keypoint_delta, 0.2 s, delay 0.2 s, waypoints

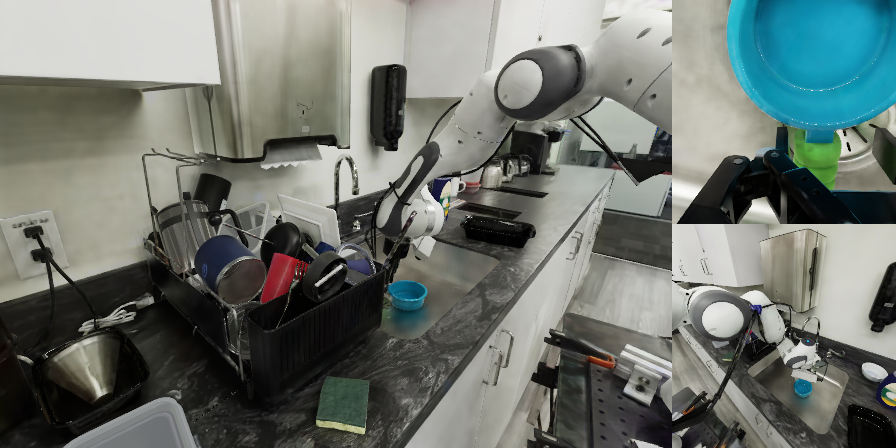R 155 528 891, -15 99 5, -42 -1 -91, 65. Camera 428, 0 34 94, 100 1 0

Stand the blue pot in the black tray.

R493519511500499505496500497
